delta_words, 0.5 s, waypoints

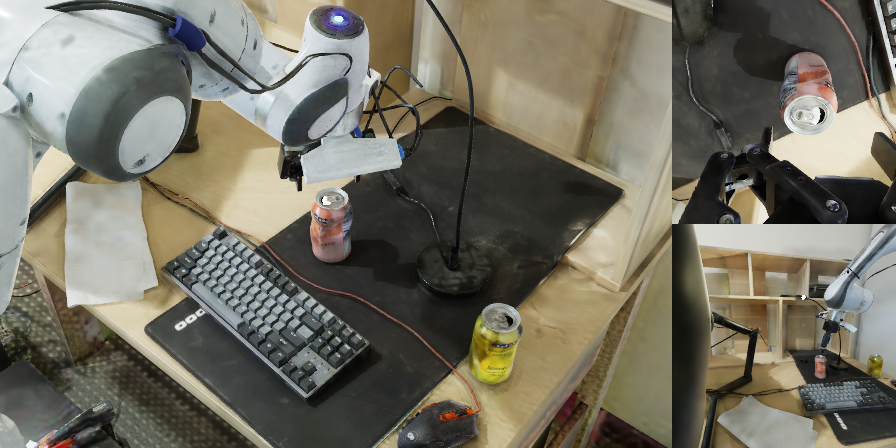R -12 833 973, -3 97 25, -98 2 -22, 89. Camera 995, 0 69 73, 100 0 0

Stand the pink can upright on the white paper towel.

R right 9 down 2 away 2 ccw 1 tipleft 1
